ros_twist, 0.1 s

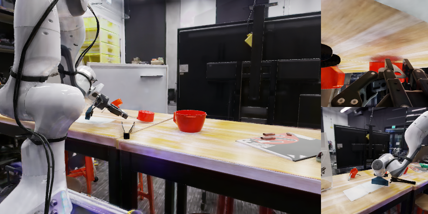R 525 94 33, 54 -63 -55, 76 65 1, 22. Camera -390 -576 243, 88 45 -14, 45 -89 1

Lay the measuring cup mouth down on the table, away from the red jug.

twist: {linear: {x: 0.000, y: 0.002, z: 0.004}, angular: {x: 0.00, y: 0.00, z: 0.00}}
gripper: {position: 0.000}
